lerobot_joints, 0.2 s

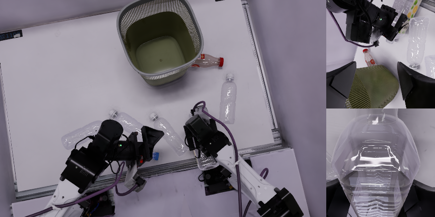R joints 28 71 36 -46 3 25, 154 -218 36, 16 2 -99, 6 -100 -1, 72. L joints -45 85 81 -48 49 101, 196 -42 274, -24 -82 -51, -38 57 -73, 76. Camera 226 -78 1030, 9 -1 -100, -20 -98 0
{"right_j1.pos": 28.2, "right_j2.pos": 71.5, "right_j3.pos": 35.9, "right_j4.pos": -46.2, "right_j5.pos": 3.2, "right_j6.pos": 24.5, "right_grip.pos": 84, "left_j1.pos": -44.8, "left_j2.pos": 84.8, "left_j3.pos": 81.1, "left_j4.pos": -47.5, "left_j5.pos": 49.3, "left_j6.pos": 101.0, "left_grip.pos": 88}

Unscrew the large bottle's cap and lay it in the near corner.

{"right_j1.pos": 28.3, "right_j2.pos": 71.6, "right_j3.pos": 38.5, "right_j4.pos": -48.6, "right_j5.pos": 3.2, "right_j6.pos": 24.7, "right_grip.pos": 66, "left_j1.pos": -44.8, "left_j2.pos": 84.8, "left_j3.pos": 81.1, "left_j4.pos": -47.5, "left_j5.pos": 49.3, "left_j6.pos": 101.0, "left_grip.pos": 89}
